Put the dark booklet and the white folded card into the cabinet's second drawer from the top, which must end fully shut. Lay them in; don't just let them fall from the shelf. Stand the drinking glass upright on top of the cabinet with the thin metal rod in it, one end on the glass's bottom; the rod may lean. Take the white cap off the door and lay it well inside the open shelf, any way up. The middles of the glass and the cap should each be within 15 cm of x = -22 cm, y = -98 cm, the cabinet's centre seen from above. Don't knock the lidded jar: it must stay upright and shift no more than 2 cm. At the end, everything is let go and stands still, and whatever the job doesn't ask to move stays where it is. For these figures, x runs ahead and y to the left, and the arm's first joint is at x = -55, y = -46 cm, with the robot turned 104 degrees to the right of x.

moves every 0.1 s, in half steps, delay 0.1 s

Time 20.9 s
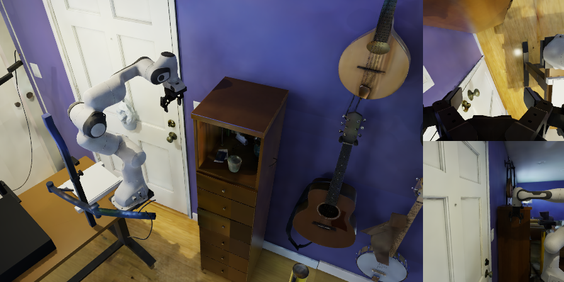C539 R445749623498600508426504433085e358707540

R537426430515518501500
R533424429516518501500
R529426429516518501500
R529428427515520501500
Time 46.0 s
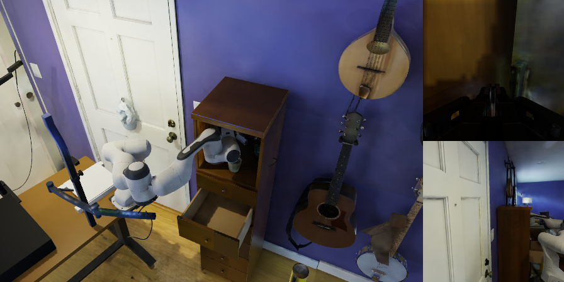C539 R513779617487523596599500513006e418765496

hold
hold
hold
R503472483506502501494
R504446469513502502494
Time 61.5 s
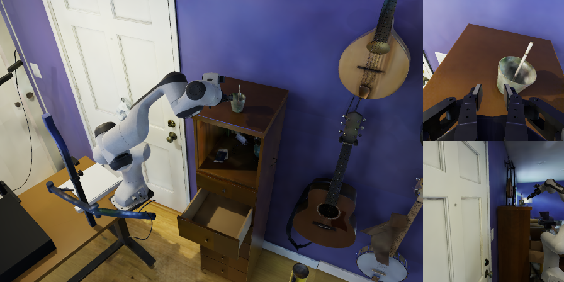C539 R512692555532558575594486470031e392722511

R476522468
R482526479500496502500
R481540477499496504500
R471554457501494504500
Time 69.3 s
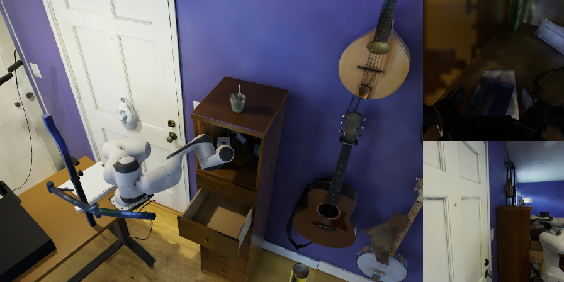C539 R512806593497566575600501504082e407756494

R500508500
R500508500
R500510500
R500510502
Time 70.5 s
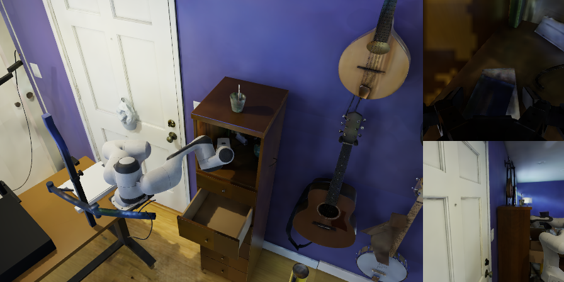C539 R512808593497565576600500504082e407757494

R500502500500500500460
R498502500500500500460
R494506503500500502460
R494506503500498502460
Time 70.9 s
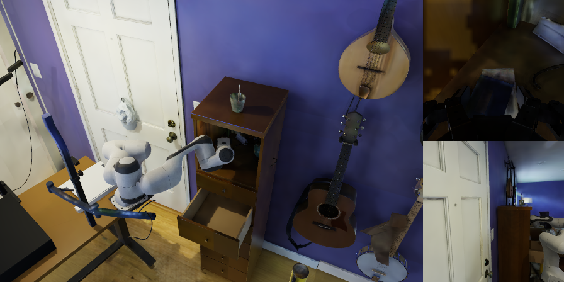C539 R513807593498565576600500503065e407757494

R494506503500498500460
R494506503500498500460
R494506503
R494506503
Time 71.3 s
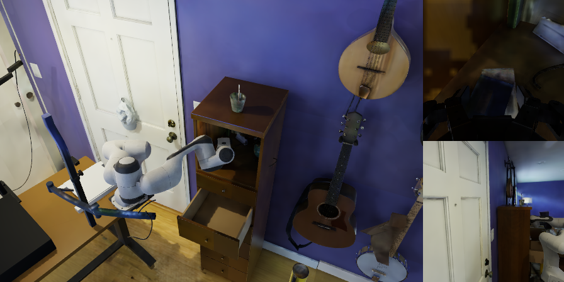C539 R513807593498565576600500503065e406757494

R494506503
R494506503
R494506503
R494506503
R494506503
R494506503
R494506503
R494506503
R494506503
R494506503
R490486481500502502490
R489468461500504500490
R488458437498508498490
R490460435498508498490
R491472445498506500490
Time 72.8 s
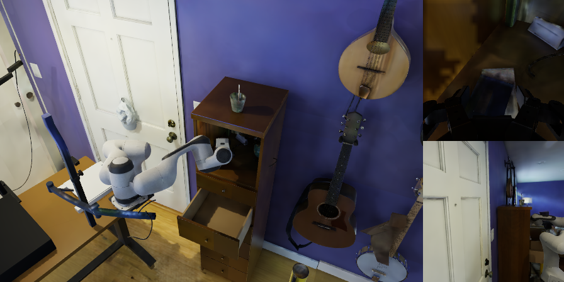C539 R512802583501567575600500499065e400756492

R499480443498508498490
R504488434496510499490
R503492430496510499490
R503492430495510497490
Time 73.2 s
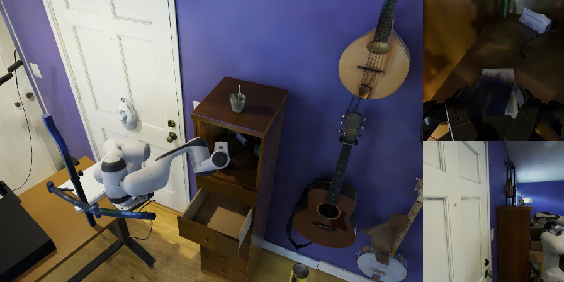C539 R512799570506569573600500492065e392754492

R503494432493510497490
R501498431493510497490
R501496431493508497490e473502499
R503496428493510497490e475504499
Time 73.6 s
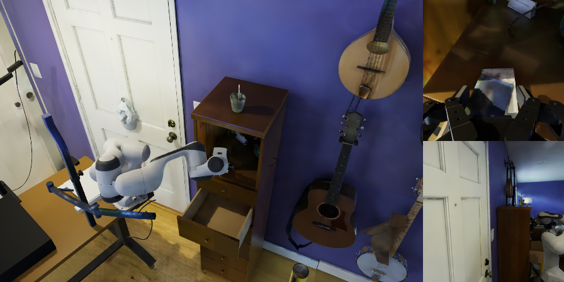C539 R512799555512572569599498485065e386752492

R499496431493510497490
R497500433494510499490
R495504434494508499490
R499506431494508499490
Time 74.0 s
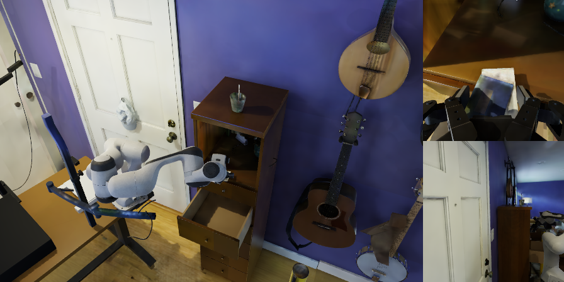C539 R512799540518575564597496477065e381752492

R499520433492506500490
R499532439490506502490
R500538445490506502490
R502546457490504502490
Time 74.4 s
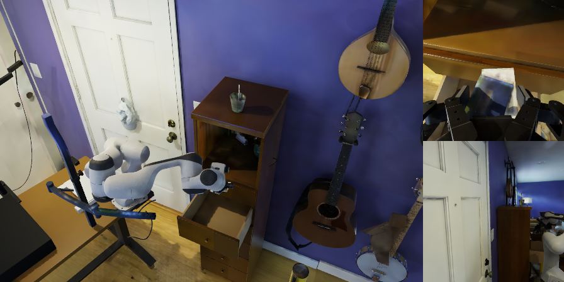C539 R511804526520579558596496472065e379752492

R504556467491500504490
R507564474491500504490
R511564482493500503490e521514494
R508564490493498503490e521518494
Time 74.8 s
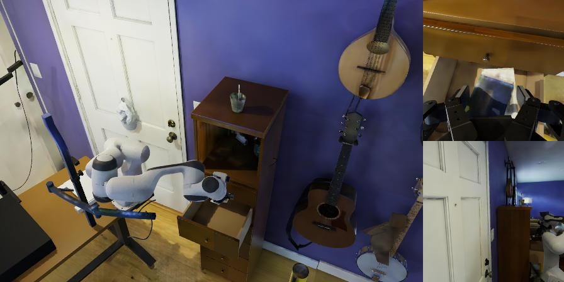C539 R512817520517584552596498472065e381752492

R507566495494496503490
R513566502494496503490
R511566506496494503490
R512566510496494503490
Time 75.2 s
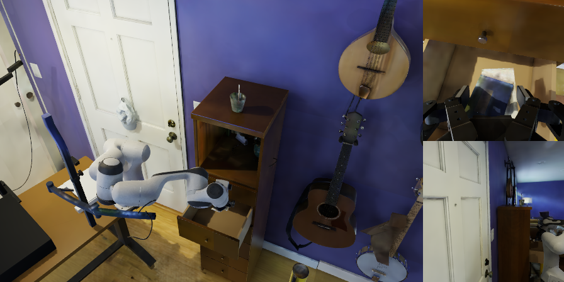C539 R512832519512587548597500475065e386756491

R512566512498492502490
R511564516498492500490
R512562520500492500490
R512562522502492500490
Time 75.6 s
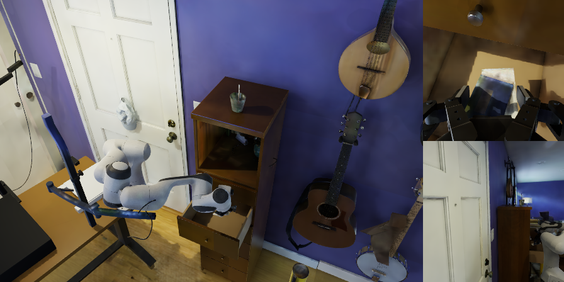C539 R514846523507588547598503481065e393761490

R510562522506492499490
R511562524506490497490
R507562525507490495490
R508558523507492497490
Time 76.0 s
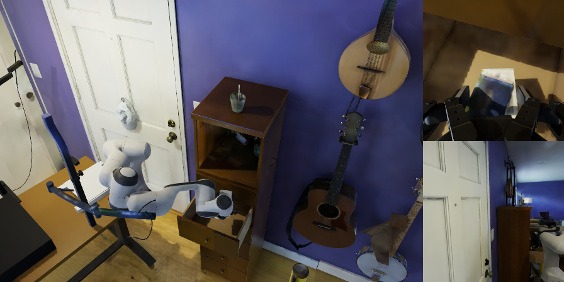C539 R515860528503586550599503488065e399768490

R508552519507494497490
R507526507
R505520505
R501520504502498498490
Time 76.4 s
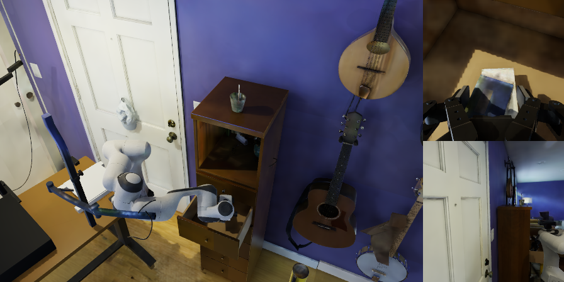C539 R515870532502584554600503492065e402775490

R500528510504496497490
R504524509503498495490e513498504
R505512503e513486504
R502506502502500498490
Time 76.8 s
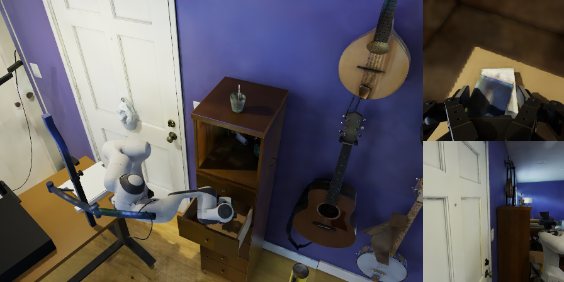C539 R515875534502584555600502493065e403777490

R502506502
R500512502504498499490
R503512504e511496504
R503510504e513490504
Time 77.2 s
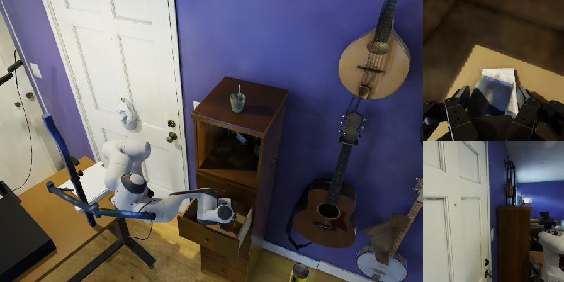C539 R514878534502583556600502495065e405777490

R504504501
R504498499
R504498497
R504498497
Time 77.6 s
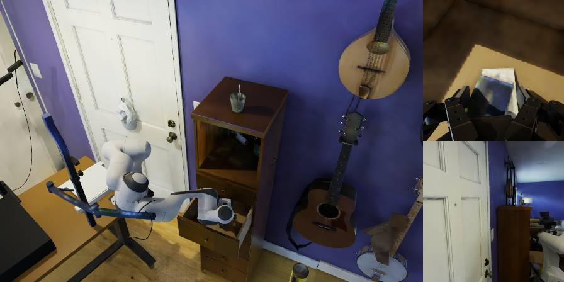C539 R515879535501583556600502495065e406776491

R504498497
R502498500
hold
hold
hold
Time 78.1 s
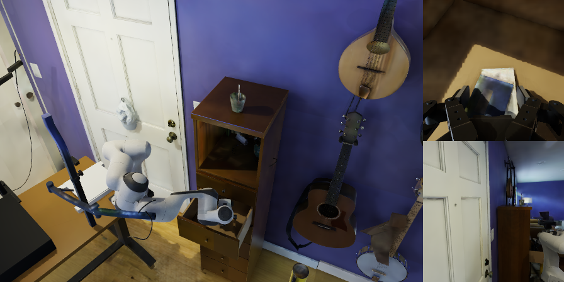C539 R515879534502583556600501495065e406776491

R500498500500500500515
R500498500500500500515
R500498500500500500515
R500498500500500500510
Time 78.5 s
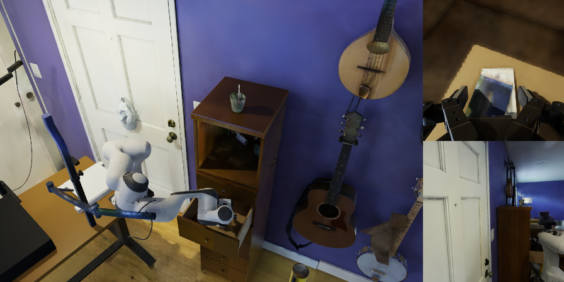C539 R515879534502583556600501495075e406776491

hold
hold
hold
hold
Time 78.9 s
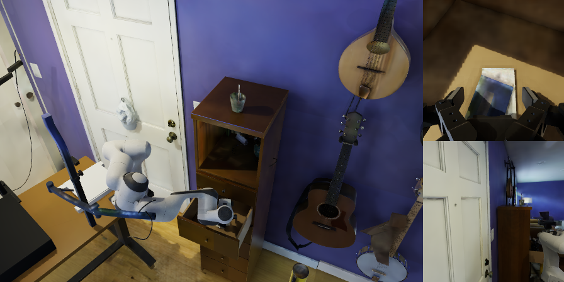C539 R515879534502583556600501495080e405775491

hold
R500466498499504496500
R497430496498508492500
R490398492498512492500
R488394490498512492500
R493396493500512490495
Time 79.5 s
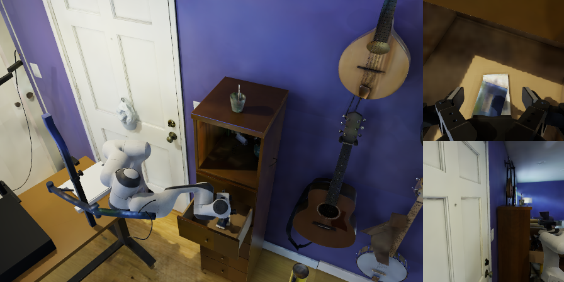C539 R515863533510583555599496488080e398767490

R493396495500510490495
R491394496502508491493
R493392493502508491500
R494392499502504491492
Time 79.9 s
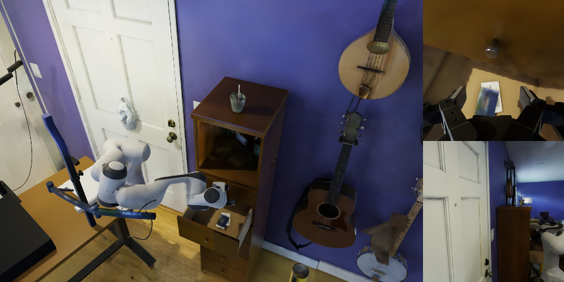C539 R514838531521581555597488481072e385758490

R494392503502504491495e452488505
R497392515504502491490e462498503
R501394526506498489494
R510408551508494488489
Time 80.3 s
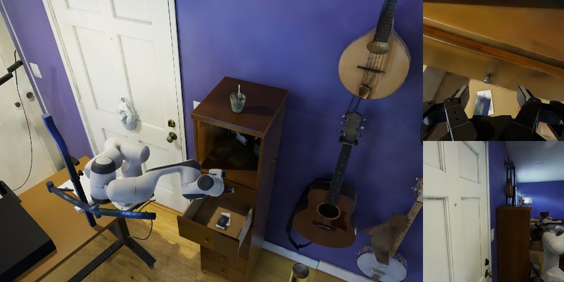C539 R513817533527578556596481479064e378754492

R517418566510492490495
R519444570511490492491
R520464561509490492500
R519472557507492493500
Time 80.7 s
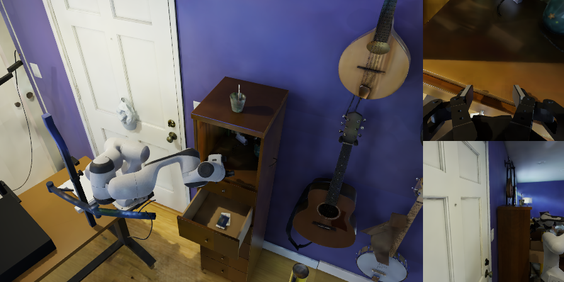C539 R516802547528573562596476484053e380755491

R513478536505496495500
R511480537504494497500
R513480546505490495500
R519474568507488495500
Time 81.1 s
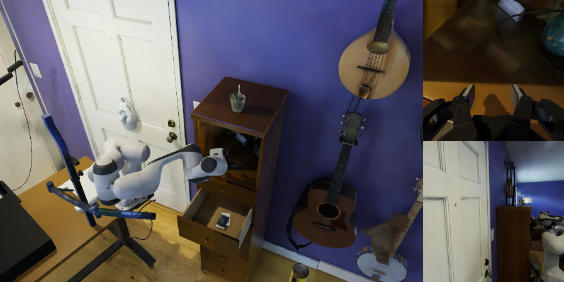C539 R519798557527570566596473489051e384756491

R516484542506494497500
R515486534506492497495e530520496
R513482546505488495495
R519478570507486497500
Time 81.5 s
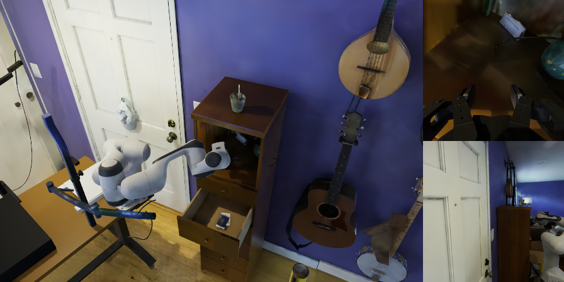C539 R521794568524566571595470495048e391758491

R518486543504492497500
R515484536504492497500
R511484545505488495500
R517480570507484497500
